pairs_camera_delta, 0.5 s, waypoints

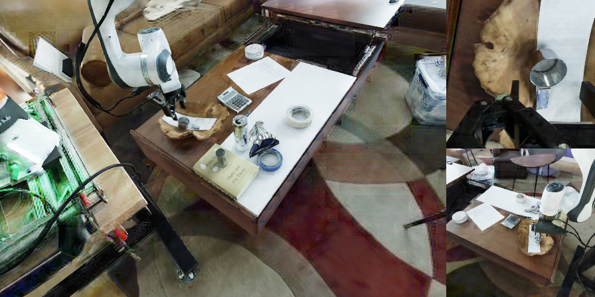R -184 -148 958, 12 61 78, 37 -76 54, 69. Camera 746, -12 -61 -79

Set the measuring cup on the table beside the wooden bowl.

position x=+9 y=+34 z=+55 rotation rx=+0.2 ry=+0.1 rz=-0.2
